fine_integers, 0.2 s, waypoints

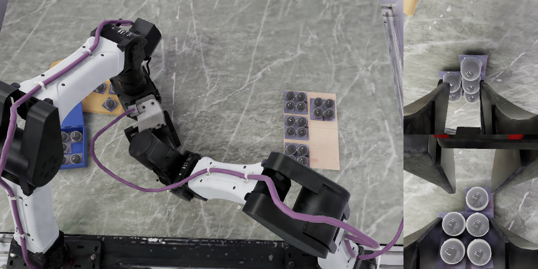R 292 116 33, 75 41 -51, 48 -88 1, 50. L 333 130 58, 0 2 -100, 48 -88 -2, 34. Camera 15 -10 833, 33 0 -94, 3 -100 1
29163,11554,3270,-24595,-6394,-14017,4992,33345,13012,5752,-30214,-7720,-40,3380

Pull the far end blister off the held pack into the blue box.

29084,11599,3296,-24605,-6320,-14103,4452,32947,12270,5724,-30437,-7676,247,3267
